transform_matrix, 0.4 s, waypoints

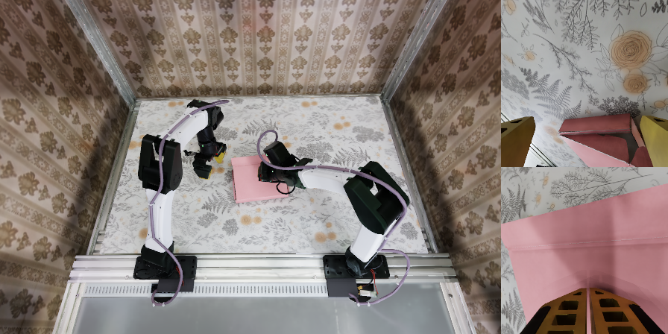R 318 -16 66, 43 44 -79, 11 -89 -43, 0. L 333 165 76, -32 -6 -95, 90 -35 -28, 86. Camera -169 0 946, 50 3 -86, 0 -100 -3
right matrix: 0.896 0.112 0.430 0.318 -0.097 -0.895 0.435 -0.016 0.433 -0.432 -0.791 0.066; gripper: 0.000
left matrix: 0.314 0.896 -0.315 0.333 0.936 -0.347 -0.055 0.165 -0.159 -0.278 -0.947 0.076; gripper: 0.086

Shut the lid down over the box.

right matrix: 0.892 0.125 0.435 0.322 -0.092 -0.891 0.444 -0.013 0.443 -0.436 -0.783 0.052
left matrix: 0.313 0.896 -0.316 0.333 0.936 -0.347 -0.055 0.165 -0.159 -0.278 -0.947 0.076
